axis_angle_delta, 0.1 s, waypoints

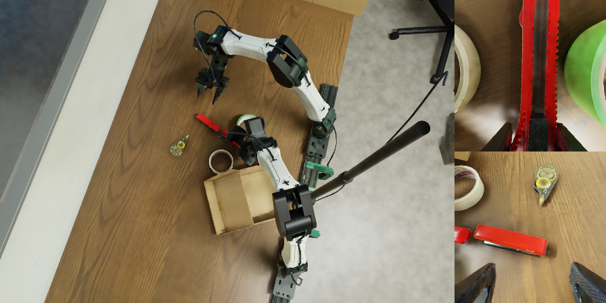R 434 -233 114, 13 76 -64, 98 -18 0, 54. L 250 -107 40, 26 -16 -95, -39 -92 5, 33. Camera 231 225 1322, 6 -23 -97, -96 -27 0

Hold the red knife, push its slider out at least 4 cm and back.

right position: 0.0 0.0 0.0; rotation: -0.32 -0.14 -0.94 0.9; gripper: 5.4
left position: 1.8 -0.5 6.8; rotation: -0.74 -0.64 0.20 2.4; gripper: 0.0
